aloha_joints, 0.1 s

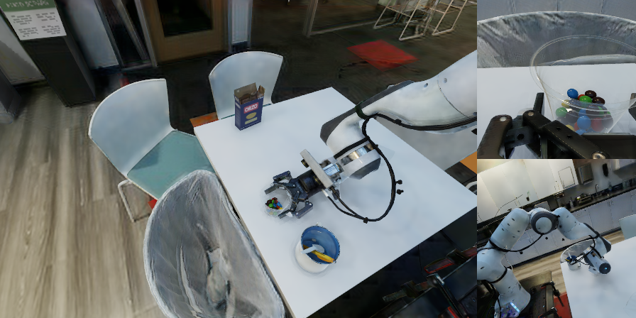R joints 4 61 5 -99 90 117 21, 570 303 23, 6 94 -34, 100 -6 0, 88. Camera 294 569 662, 58 -30 -76, -44 -90 2
[0.074, 1.061, 0.093, -1.726, 1.580, 2.049, 0.366, 1.00]

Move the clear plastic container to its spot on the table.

[0.071, 1.052, 0.093, -1.738, 1.578, 2.044, 0.364, 1.00]
